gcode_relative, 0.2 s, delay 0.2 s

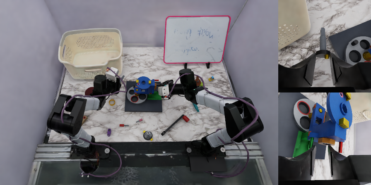R 320 -65 127, 25 87 -43, 73 12 67, 29. L 384 173 76, 81 -42 -40, -44 -90 6, 34. Camera -168 55 940, 49 -1 -87, -1 -100 1

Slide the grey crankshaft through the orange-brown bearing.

T1 G91 G1 X0.0 Y0.0 Z0.0 A0.0 B0.0 C0.0 S29.1
T2 G91 G1 X1.0 Y-1.7 Z1.2 A1.3 B-0.1 C-1.6 S0.0
